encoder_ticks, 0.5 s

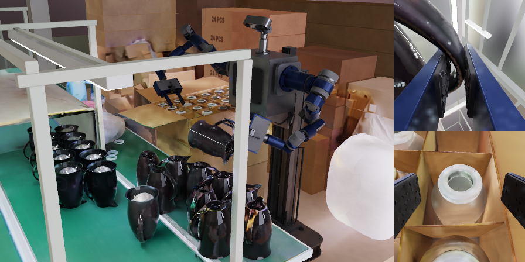R joints -40 -17 -2 -83 153 87 -137, 162 -522 290, 0 80 -60, 100 0 0, 72. L joints -38 -124 105 -142 -93 49 39, 343 181 409, 82 -38 43, -48 -2 88, 11. Camera 1330 1418 946, -52 -78 -34, -83 56 0
1598,1860,2028,1100,3787,3037,494,72,1620,635,3247,432,990,2607,2487,11

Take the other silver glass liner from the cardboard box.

1646,1898,1931,1039,3782,2926,494,66,1620,635,3247,432,990,2607,2487,0
